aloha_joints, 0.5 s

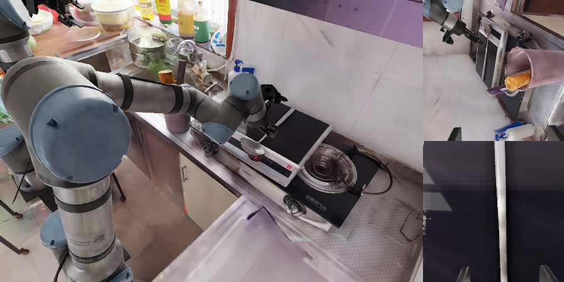R joints -91 -104 -108 -28 92 -3, 651 -350 188, 49 3 -87, 5 -100 0, 62. L joints -24 -97 -75 -153 47 -117, 429 397 453, 38 -82 -42, -18 39 -91, 76. Camera 46 -684 814, 50 49 -71, 70 -71 0
[-0.425, -1.698, -1.301, -2.663, 0.813, -2.036, 0.87, -1.580, -1.812, -1.893, -0.491, 1.605, -0.056, 0.71]

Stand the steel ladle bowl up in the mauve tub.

[-0.425, -1.698, -1.301, -2.663, 0.813, -2.036, 0.86, -1.580, -1.909, -1.879, -0.407, 1.605, -0.057, 0.70]
